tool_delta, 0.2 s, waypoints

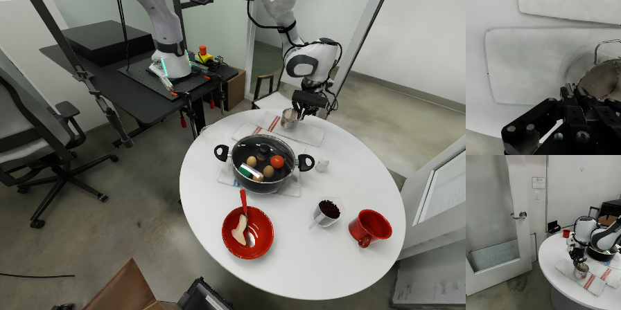R 340 547 733, 0 100 3, -89 -1 46, 4. Camera 631, 1 75 66, 100 -1 0

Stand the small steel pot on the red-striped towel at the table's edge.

R500497511501503501496
